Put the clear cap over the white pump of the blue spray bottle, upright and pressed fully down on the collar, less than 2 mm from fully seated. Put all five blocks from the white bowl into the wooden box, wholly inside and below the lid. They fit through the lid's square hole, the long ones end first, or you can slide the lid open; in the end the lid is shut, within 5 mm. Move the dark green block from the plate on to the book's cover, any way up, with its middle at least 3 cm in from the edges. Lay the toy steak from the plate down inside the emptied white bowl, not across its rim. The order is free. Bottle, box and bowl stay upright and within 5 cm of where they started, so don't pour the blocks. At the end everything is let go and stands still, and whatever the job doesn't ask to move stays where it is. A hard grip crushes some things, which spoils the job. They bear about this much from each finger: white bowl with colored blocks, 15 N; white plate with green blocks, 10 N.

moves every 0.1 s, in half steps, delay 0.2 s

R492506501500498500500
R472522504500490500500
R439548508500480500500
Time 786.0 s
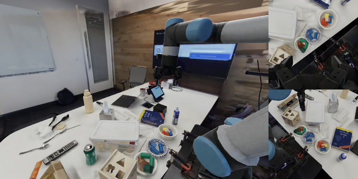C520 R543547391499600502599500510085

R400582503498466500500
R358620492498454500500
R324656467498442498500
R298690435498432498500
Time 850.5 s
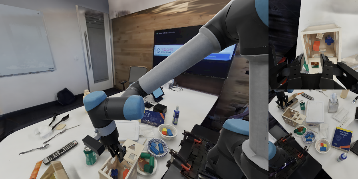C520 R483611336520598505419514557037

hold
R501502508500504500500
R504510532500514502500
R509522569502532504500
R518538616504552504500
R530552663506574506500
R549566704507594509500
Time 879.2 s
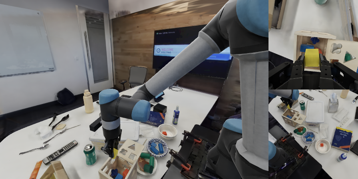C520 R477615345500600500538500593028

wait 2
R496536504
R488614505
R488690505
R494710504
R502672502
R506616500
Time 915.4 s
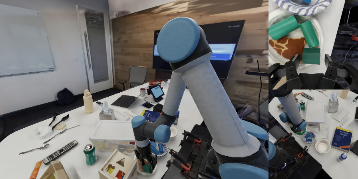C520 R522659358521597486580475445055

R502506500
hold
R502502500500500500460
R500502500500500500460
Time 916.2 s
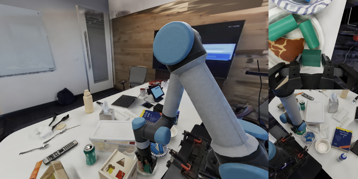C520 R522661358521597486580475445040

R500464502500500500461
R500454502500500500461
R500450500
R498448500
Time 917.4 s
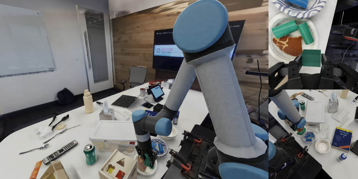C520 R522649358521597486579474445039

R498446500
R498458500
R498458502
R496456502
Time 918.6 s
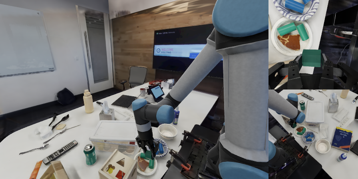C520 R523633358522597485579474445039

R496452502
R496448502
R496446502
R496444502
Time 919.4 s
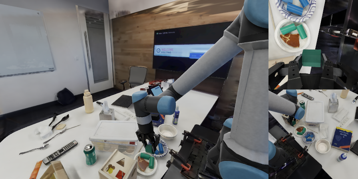C520 R523622358522597485579474445039

R496486502
R496492502
R498496502
hold
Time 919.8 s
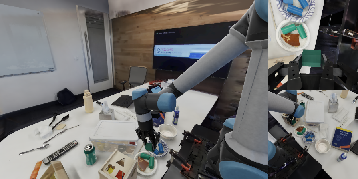C520 R522619358521597485579474445039

hold
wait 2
R492506525502500502490
R471516596508500507490
R451532703517502511490
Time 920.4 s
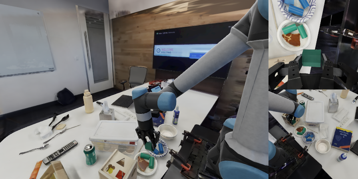C520 R522618358521597486580475445039

R448552829529504516490
R461546794527504514490
R480538727521504510490
R511552788525504508490
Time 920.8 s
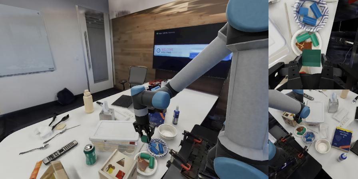C520 R518621373518598490580480444039

R516542720520504503490
R557564819530506502490
R556554755524504500490
R548542694518504499490
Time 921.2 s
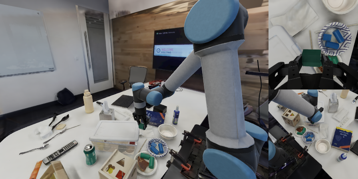C520 R515627410513599502580491441039

R593560745524506496490
R579548688518504497490
R626566748525506494490
R607554690521506493490
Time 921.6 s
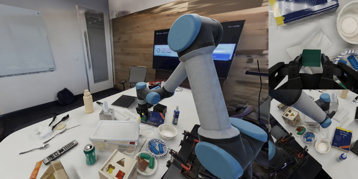C520 R522633439513599511579497439039

R632560702521506491490
R622554667519506491490
R595542623513506493490
R566528579508504495490
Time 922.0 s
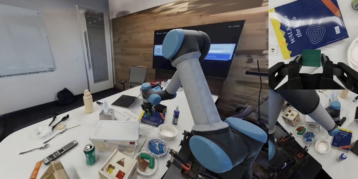C520 R535639464515597520578501437039

R539518543
R522510522
R513508509
R508506505
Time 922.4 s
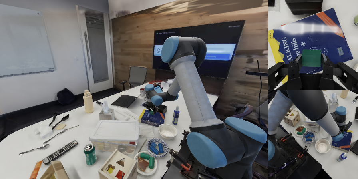C520 R544643476518595524577502436039

R506504502
hold
hold
hold
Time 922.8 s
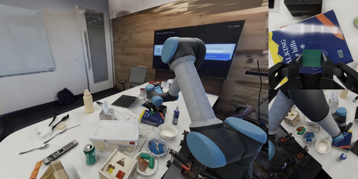C520 R545644477518595524577502436039

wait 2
R498512498
R498524498
R498534498
R498542500
R498544500
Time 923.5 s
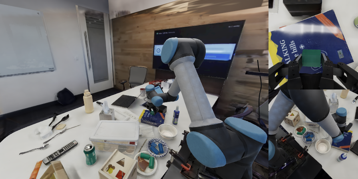C520 R545645477519595524576501436039

R498538500
R498530500
R498522500
R498516500
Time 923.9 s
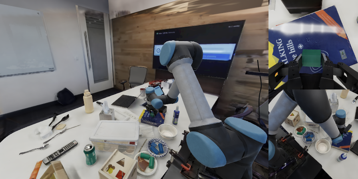C520 R545649477519595524576501436039

R498512500
R498508500
R498504500
hold
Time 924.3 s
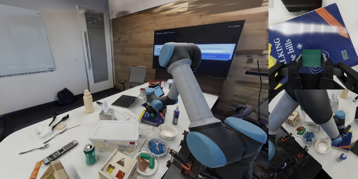C520 R545652477519595524576501436039

R498502500500500500514
R498502500500500500514
R498502500500500500514
R498502500500500500514
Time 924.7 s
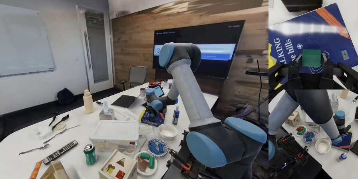C520 R545652477518595524576502436039

R498490498500500500511
R498476500
R498464500
R498454500
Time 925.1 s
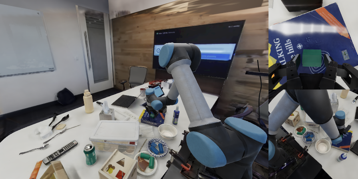C520 R545652477519595524576501435053

R498458498
R498456498
R500454498
R500450498
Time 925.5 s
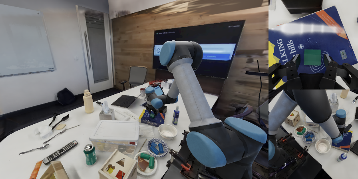C520 R545648477519595524576501435053

R500446498
R500454498
R500466498
R500476498
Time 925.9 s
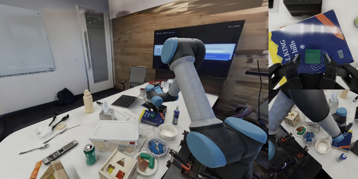C520 R545644477519595524576501435053

R500484498
R500488498
R500492498
R500496498
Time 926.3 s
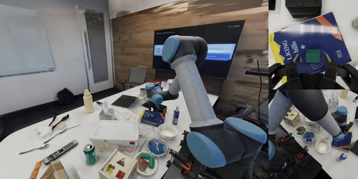C520 R545641477519595524576502435053

hold
hold
hold
hold
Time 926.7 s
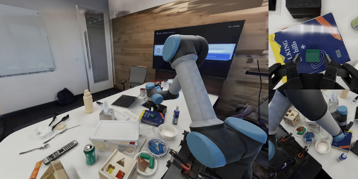C520 R545640477518595524576502436053

R479498478498498502500
R434486419495492508500
R374472324489482515500
R384472335489484515500
R348462244484476521500
R386470295487480515500
R371462206480474521500
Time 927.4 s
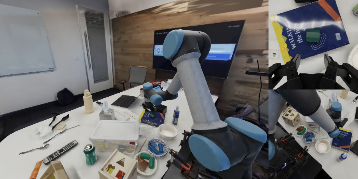C520 R534637462513597522580503440053

R407472267483480515500
R407468180477474518500
R438476249481480513500
R453474180475476514500
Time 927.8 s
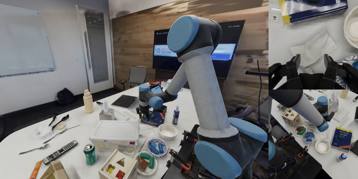C520 R519633432504599516585505447053

R472482255481482511500
R493482213477478510500
R501488286481484509500
R516490277479482507500
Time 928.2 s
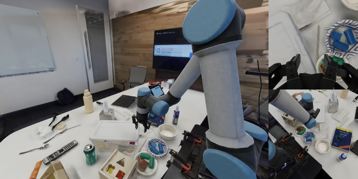C520 R512630398497600508589506455053

R522492313484486505500
R520494363488490503500
R514496411492494503500
R510498451496496502500
